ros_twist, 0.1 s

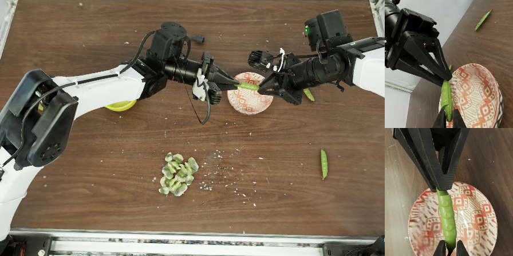R 381 -177 90, 13 61 -78, 96 -26 -4, 9. L 389 -103 94, -14 -96 -23, -57 26 -77, 6. Camera 31 -19 726, 36 2 -93, 3 -100 -1

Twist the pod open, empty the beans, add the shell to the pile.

right_twist: {linear: {x: -0.008, y: 0.002, z: 0.006}, angular: {x: 0.00, y: 0.00, z: 0.00}}
right_gripper: {position: 0.007}
left_twist: {linear: {x: -0.009, y: 0.001, z: -0.003}, angular: {x: 0.25, y: 1.70, z: 0.38}}
left_gripper: {position: 0.004}
